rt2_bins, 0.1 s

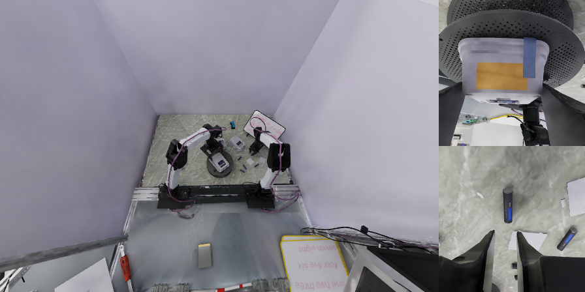R 318 -288 41, 8 -12 -99, -69 -73 3, 23. L 250 14 118, -15 -11 -98, 64 -77 -1, 85. Camera -160 12 972, 50 -3 -87, 1 -100 3

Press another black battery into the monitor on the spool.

0 128 128 128 127 128 128 191 128 128 128 128 128 128 139
